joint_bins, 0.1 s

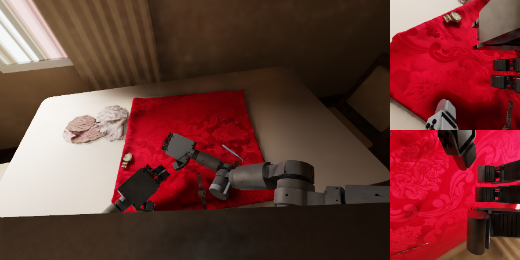R joints -65 131 -154 -11 16 50 145, 477 83 80, 35 -4 -94, -81 -52 -28, 13, tips -60 -79 125, -61 -96 121, -36 -112 119, -6 -90 64. L joints -45 -107 -100 108 -96 -56 -41, 295 172 92, 3 7 -100, 97 -25 1, 83, tips -58 67 139, -75 158 130, -55 187 129, -11 105 32. Torso joints 119. Base. Camera 55 3 776, 62 -1 -78, -3 -100 -2

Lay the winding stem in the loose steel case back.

128 128 128 128 128 128 128 31 128 128 128 128 128 128 128 128 128 128 128 128 128 128 128 128 128 128 128 171 128 128 128 128 128 128 128 128 128 128 128 128 128 128 130 130
